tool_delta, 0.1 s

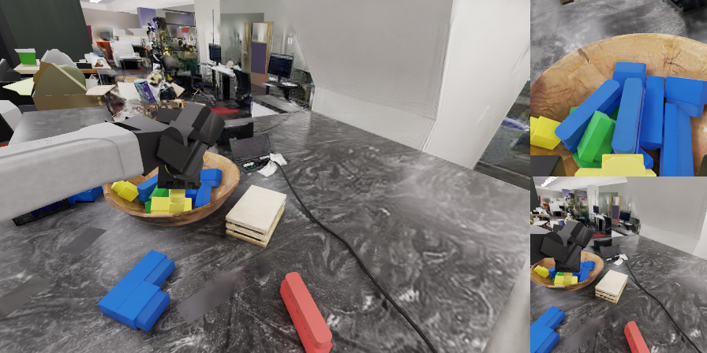R -182 309 445, -37 50 78, 93 18 32, 28. Camera 444, 4 52 85, 100 -8 0

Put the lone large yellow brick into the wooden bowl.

R508504503497500500472
